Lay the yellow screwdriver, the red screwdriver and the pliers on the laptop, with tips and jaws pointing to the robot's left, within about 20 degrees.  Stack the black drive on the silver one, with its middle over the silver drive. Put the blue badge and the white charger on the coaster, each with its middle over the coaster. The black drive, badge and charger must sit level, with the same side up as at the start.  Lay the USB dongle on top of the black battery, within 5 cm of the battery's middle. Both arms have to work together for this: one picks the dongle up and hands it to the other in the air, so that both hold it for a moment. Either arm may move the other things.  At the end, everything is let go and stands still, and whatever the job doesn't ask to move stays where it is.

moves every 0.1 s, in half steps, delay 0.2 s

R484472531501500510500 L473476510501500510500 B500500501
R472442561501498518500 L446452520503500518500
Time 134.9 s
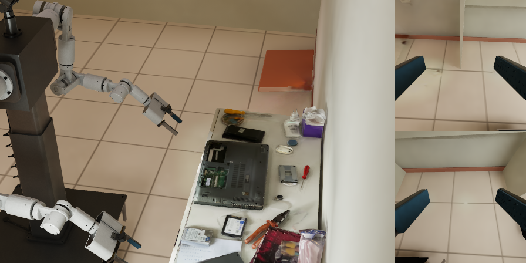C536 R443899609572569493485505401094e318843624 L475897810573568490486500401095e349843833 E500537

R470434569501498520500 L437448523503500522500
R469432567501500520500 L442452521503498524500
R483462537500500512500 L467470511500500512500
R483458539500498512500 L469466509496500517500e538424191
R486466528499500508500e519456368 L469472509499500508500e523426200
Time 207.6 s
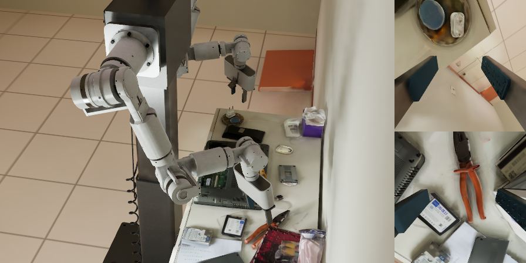C536 R554849610524597511562494421094e478765564 L543842793503597525433484572060e475774757 E500537

R510514492496484493500e501498485
R503506497500494498500e501500494
hold
hold
hold
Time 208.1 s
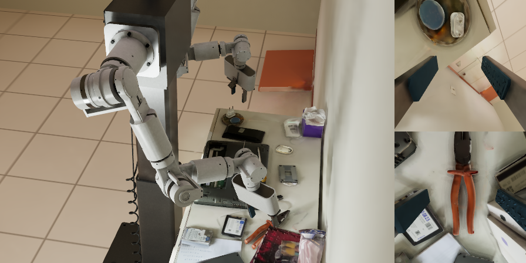C536 R556854609527595512571489431094e479765560 L543842793503597525433484572060e475774757 E500537

hold
R504510499500500500474
R508522500500500500474
R509520502500500500484
R507518503500500500495
R509520502
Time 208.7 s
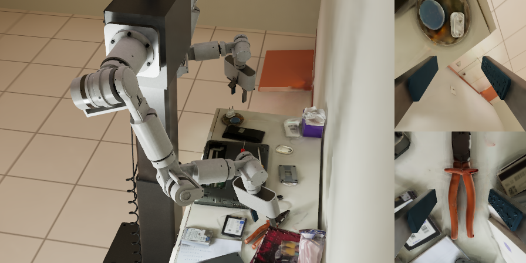C536 R557857608527596512571489431071e480765562 L543842793503597525433484572060e475774757 E500537

R507520503
R505516505
R505514503
R507514503
R504508501500500500460
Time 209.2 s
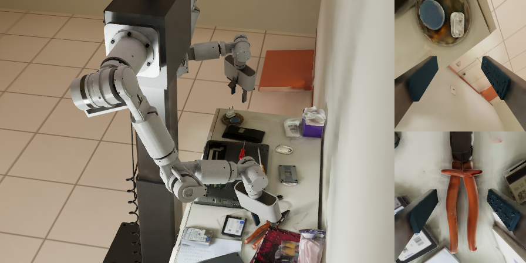C536 R558862609527596512571489430070e482764564 L543842793503597525433484572060e475774757 E500537

R500500500500500500460
R500500500500500500460
R500500500500500500460
R500498500500500498460
R500500500500500500460
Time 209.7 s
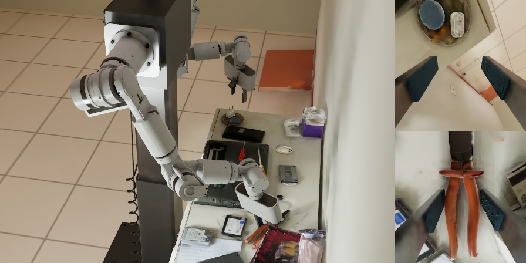C536 R559863609527596512571489430047e483763565 L543842793503597525433484572060e475774757 E500537

R502460500
R500418500
R487420523502488502490
R476432548503478503490
R474432557503476503490
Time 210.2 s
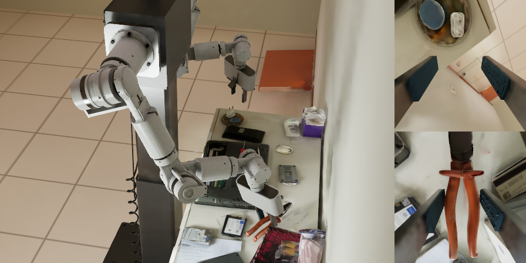C536 R558851611526596513574490433047e482763562 L543842793503597525433484572060e475774757 E500537

R474432557505476503490
R486462530502486502490
R497492505
hold
hold
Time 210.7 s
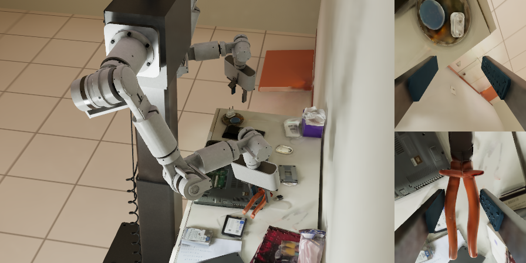C536 R553838622521596520584493446048e484762562 L543842793503597525433484572060e475774757 E500537

hold
hold
hold
R493506522500496502490e503498514
R471524580500482502490e506492544
R443540640500466500490e505486577
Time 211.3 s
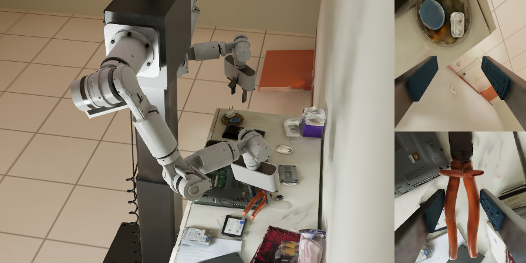C536 R552840623520596520584493446048e484762566 L543842793503597525433484572060e475774757 E500537

R425542669500456498490e503480598
R424532663499456494490e500472598
R435520631498462492490e498472582
R459508581499474494490e499480551
R485500532502490498490e500492518
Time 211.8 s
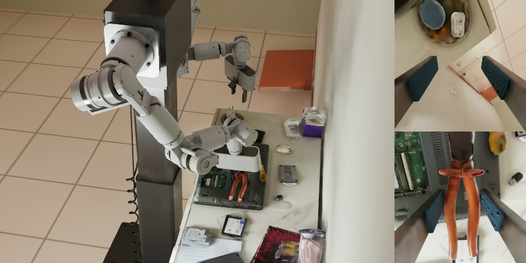C536 R534849661515596525598490480048e485757583 L543842793503597525433484572060e475774757 E500537

R497498507
hold
hold
hold
R500512500
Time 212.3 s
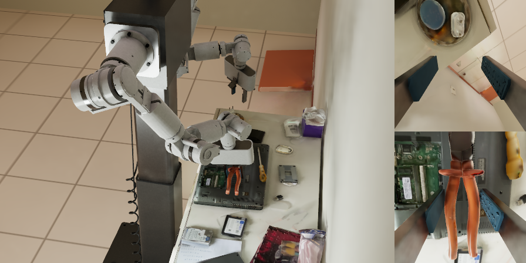C536 R533849665515595526598489485048e485755589 L543842793503597525433484572060e475774757 E500537

R502524500
R500526500498502500490
R500518500
R500512500
R500514500
R500508502500500500517
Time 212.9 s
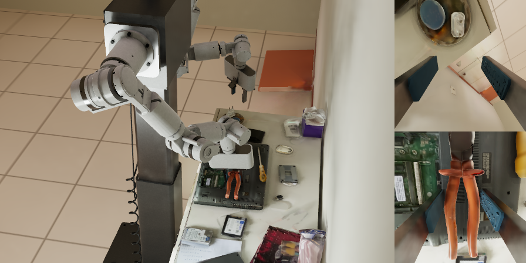C536 R533855665515596525598489484048e485754591 L543842793503597525433484572060e475774757 E500537

R500500502500500500517
R502498500500500498513
hold
hold
hold
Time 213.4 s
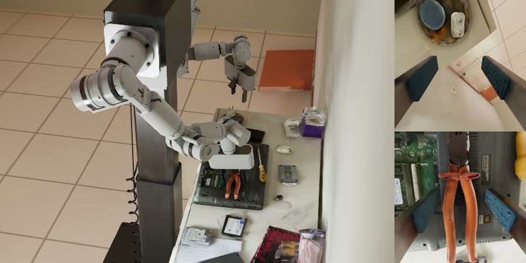C536 R533855666516595526598488484064e485754591 L543842793503597525433484572060e475774757 E500537

hold
R500460500
R500420500
R497422470497498505530
R495432442494500508530
R498434435494502508519
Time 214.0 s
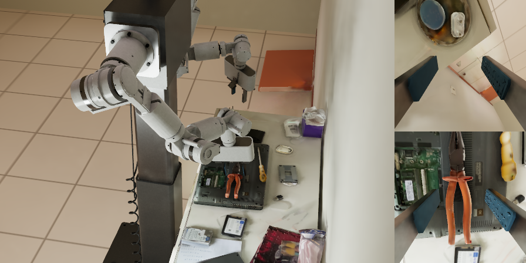C536 R532842664514596525598490485075e486755586 L543842793503597525433484572060e475774757 E500537

R498434435492500508506
R500464463495500503500
R502492491
hold
hold
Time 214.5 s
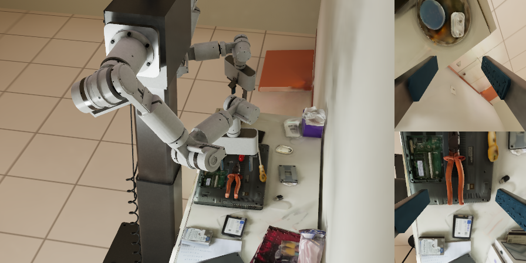C536 R533830652510597520599493484094e489756575 L543842793503597525433484572060e475774757 E500537

hold
R500558426489506507500e497508470
R491654279467516520500e492522412
R492612328475512516500e493514434
R489570369482510510500e494508452
R492544420489506507500e495504468
R496514472
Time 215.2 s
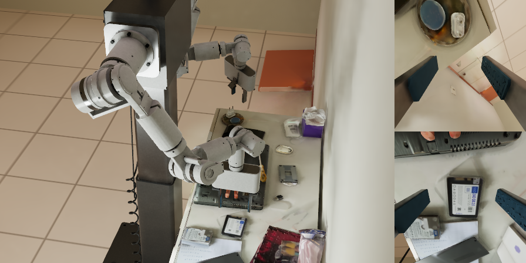C536 R531853618501600503597500476094e488759565 L543842793503597525433484572060e475774757 E500537

hold
hold
hold
R503510503
R504522507
R504518507
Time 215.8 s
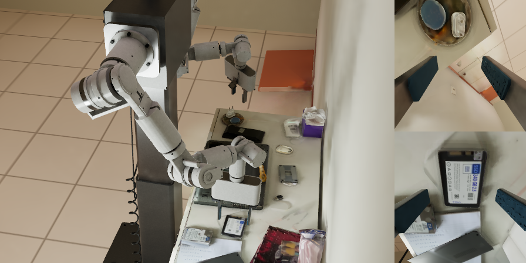C536 R530857614499600500597501475094e488759563 L543842792503597525433484572060e475774757 E500537

R501518504
R500522502
R500522500
R500518500
R500516500
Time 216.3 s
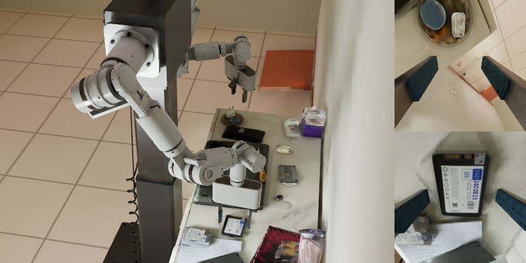C536 R531863614499600500597501475094e488759567 L543842792503597525433484572060e475774757 E500537

R500516502
R500508502500500498460
R500500500500500498460
R500500500500500500460
R500500500500500500460
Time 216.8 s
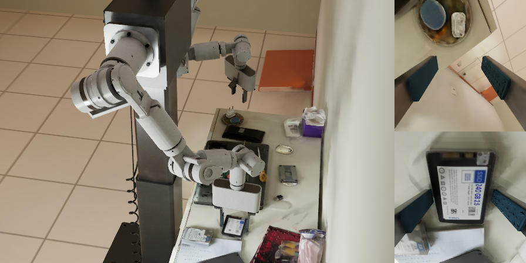C536 R531865615500600501597500475074e488759568 L543842792503597525433484572060e475774757 E500537

R500500500500500500460
R500500500500500500460
R500458502
R500420500
R479426488504516501490
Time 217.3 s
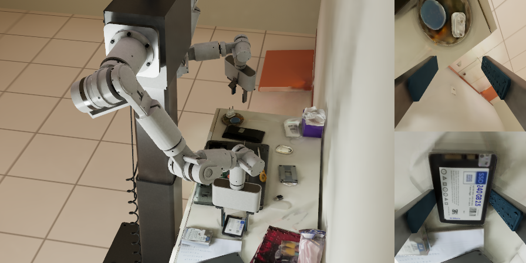C536 R530862615500600500597500476074e487759566 L543842792503597525433484572060e475774757 E500537

R458440479507532503490
R470470486505518503490
R492496494
hold
hold
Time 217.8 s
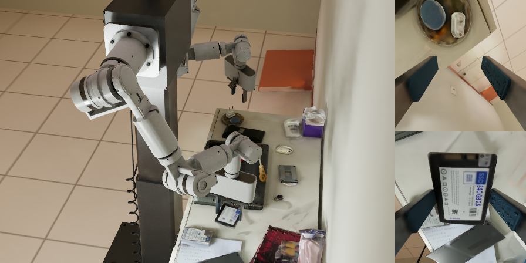C536 R526849612499600504592502462074e484762557 L543842792503597525433484572060e475774757 E500537

hold
R499500504500502500490e497502505
R490500512502512500490e485508507
R480502519504528501490e468518511
R472504521507540503490e451526517
R466504520507548503490e437530520
R462504515507558503490e427530523
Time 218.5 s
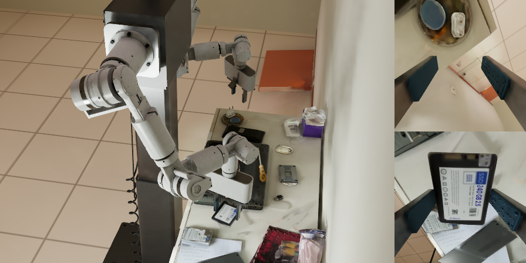C536 R522850616499600507583505445074e477765559 L543842792503597525433484572060e475774757 E500537

R460506503505566503490e419528524
R458508487501570504490e416524527
R455510473499572506490e414520528
R450512462495572507490e414514528
R448512450493568506490e420508526
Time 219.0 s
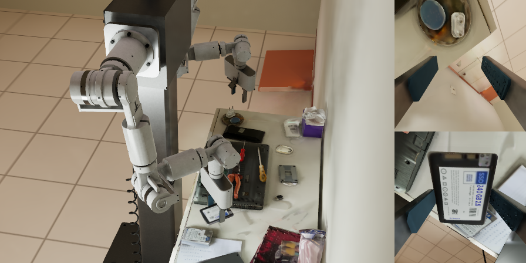C536 R512851615502600510533509406074e457772565 L543842793503597525433484572060e475774757 E500537

R449512448493562506490e427504521
R454512451491552506490e443500519
R462508459493538504490e458498514
R476504475495520503490e475498508
R490502492498506502490e493498504
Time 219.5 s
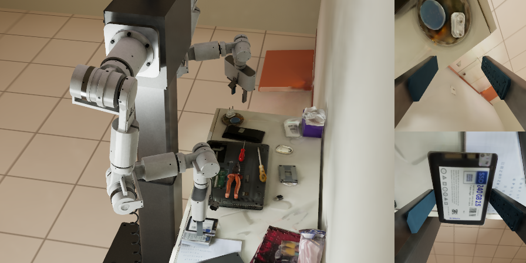C536 R500854602500600502479502402074e441773571 L543842793503597525433484572060e475774757 E500537

R500500498
hold
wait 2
R502510500
R504522499
R504526501
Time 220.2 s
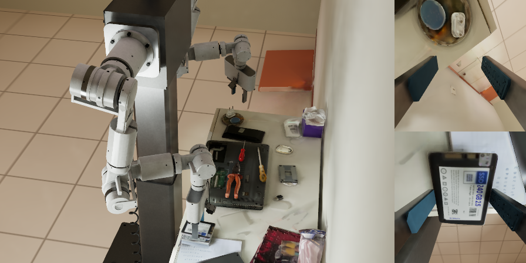C536 R499855601499600501476501403074e438773572 L543842792503597525433484572060e475774757 E500537

R502518502498500498490
R500512500
R500514500
R500508500500500500515
R502502500500500500515
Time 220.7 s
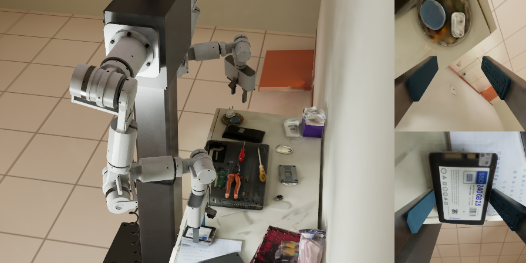C536 R500860601500600500476500403074e438773572 L543842792503597525433484572060e475774757 E500537

R500500500500502500511
hold
hold
hold
R502460500
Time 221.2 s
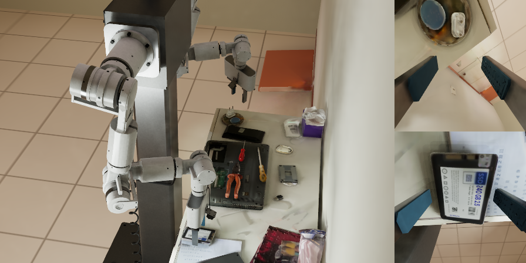C536 R499861601500600500476500403088e439773572 L543842792503597525433484572060e475774757 E500537

R500420500
R505420505500500500460e515500493
R512430510500500500460e527500494
R509462504500498500463
R502492500500500500476
R500498500500500500489
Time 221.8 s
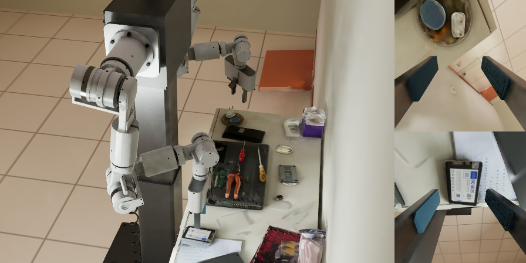C536 R502843602500600500476500403051e441773571 L543842792503597525433484572060e475774757 E500537

hold
hold
hold
hold
B501504506
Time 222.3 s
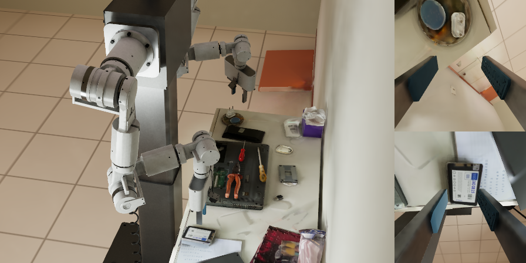C536 R502843602500600500476500403041e443773572 L543842793503597525433484572060e475774758 E500537

B502508511
B503512516
B503515519
B503515520
B503515521
B503515521
B503515521
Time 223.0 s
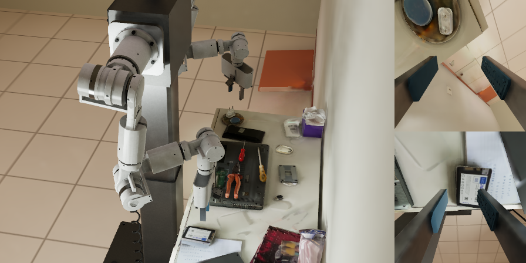C536 R505843607500600500480500402041e447773575 L539842800502597525430484569060e473774761 E500537

B503515521
B503515521
B504515522
B504515522
B504515522
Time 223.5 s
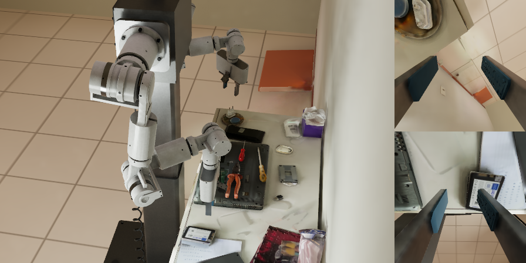C536 R510843614500600500485500401041e453773579 L533842808500597525427484566060e469774766 E500537

B503515521
B503515521
B503515521
B503515521
B503515521
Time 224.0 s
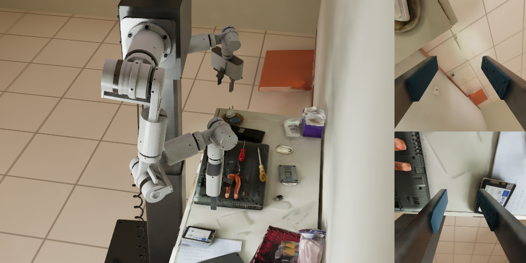C536 R514843621500600500490500401041e459773583 L527842816499597525423484562060e466774771 E500537

B504515521
B504515521
B504515521
B503515522
B503515522
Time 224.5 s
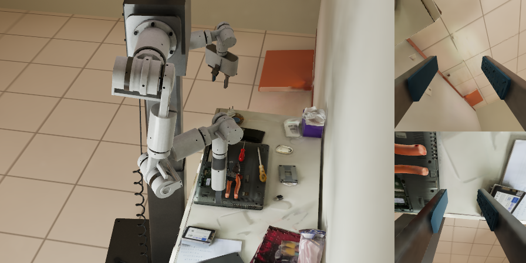C536 R517843628500600500495500400041e465773587 L521842823498597525420484558060e462774776 E500537

B503515522
B504515521
B504515521
B504515521
B503515521
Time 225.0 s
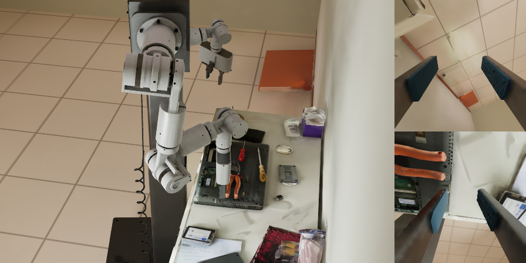C536 R520843636500600500500500400041e470773592 L514842831497597525417484554060e457774780 E500537

B503515521
B503515521
B503515521
B503515521
B503511516
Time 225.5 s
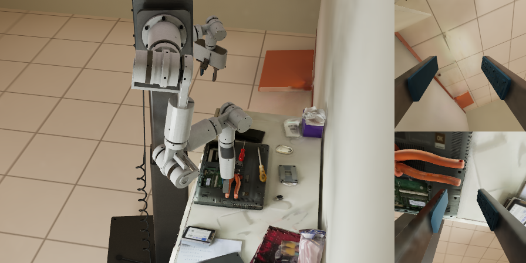C536 R523843643500600500505500400041e475773597 L508842838495597524415484550060e454774784 E500537

B502507510
B501503506
hold
hold
hold
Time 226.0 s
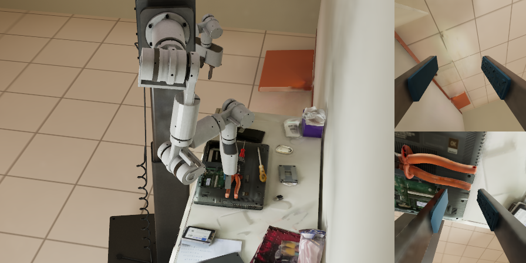C536 R525843647500600500508500400041e478773600 L504842841495597524413484547060e451774786 E500537

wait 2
R510504499e506500503
R536514498498496498500e521498512
R571522495496492498500e540496524
R597528496494490497500e557492536
R613530497496486496500e568488541
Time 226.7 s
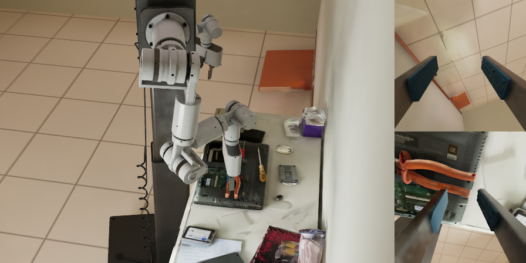C536 R532846646500600498512498401041e483773602 L503842841495597524413484547060e451774786 E500537

R617528500498482498500e576482544
R612524505498480500500e582474548
R601518514500478502500e581468550
R586514521502478502500e576464546
R567508529506478503500e564464541
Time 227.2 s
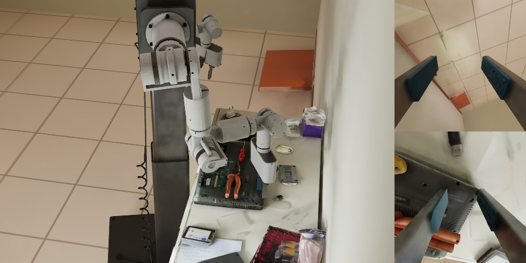C536 R561854647501600496530496405041e501768613 L503842841495597524413484547060e451774786 E500537

R551502531506480503500e553466534
R535500528506484503500e542470526
R520498520504490502500e525482515
R507498509e510492505
hold
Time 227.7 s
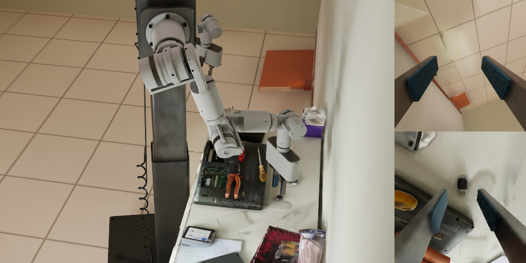C536 R573856653499600501546501411041e514761622 L503842841495597524413484547060e451774786 E500537

hold
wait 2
R500510496500504498500
R499522494
R497524494500504500500
R498522496
